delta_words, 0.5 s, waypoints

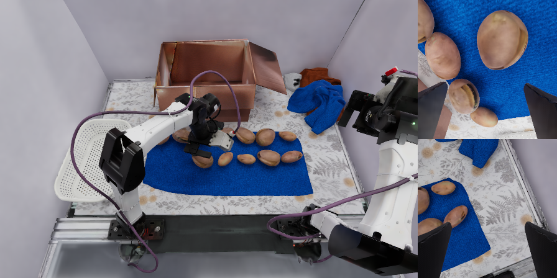R 432 543 374, 28 67 69, 92 1 -39, 84. L -51 736 420, 21 98 -2, -37 6 -93, 92. Camera 852, -2 86 51, 100 2 0

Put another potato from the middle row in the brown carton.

R right 0 tipaway 0 open 1 L left 4 down 23 near 14 tipnear 3 cw 3 tipleft 4 open 1
